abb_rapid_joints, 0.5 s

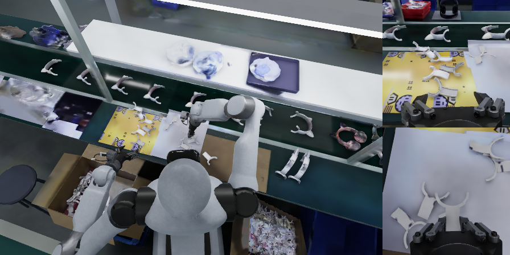R joints -127 -81 61 84 92 -25 -29, 510 -35 59, 6 19 -98, 98 -18 2, 26. L joints 105 -44 -56 -128 -48 35 4, 413 315 119, 78 -25 -58, -29 -96 2, 90. Camera -168 -9 1271, 52 -3 -85, -5 -100 0
T_ROB_R: MoveAbsJ [-126.8,-80.9,61.1,84.4,92.0,-25.3,-29.4], vmax, fine, tool0;
T_ROB_R: g_MoveTo 26.1;
T_ROB_L: MoveAbsJ [104.6,-44.0,-56.2,-128.1,-48.2,35.3,3.8], vmax, fine, tool0;
T_ROB_L: g_MoveTo 89.8;

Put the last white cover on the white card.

T_ROB_R: MoveAbsJ [-132.0,-83.5,64.7,77.6,90.7,-27.4,-29.5], vmax, fine, tool0;
T_ROB_R: g_MoveTo 15.0;
